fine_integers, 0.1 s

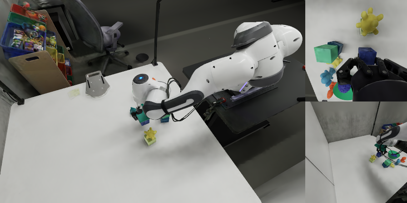R 637 -36 91, 1 1 -100, 100 1 1, 48. Camera 774 399 894, -24 -54 -81, -91 41 0
63747,-3595,9061,-22103,-22303,-305,4841

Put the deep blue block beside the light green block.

64528,-3099,4691,-22385,-22148,238,763
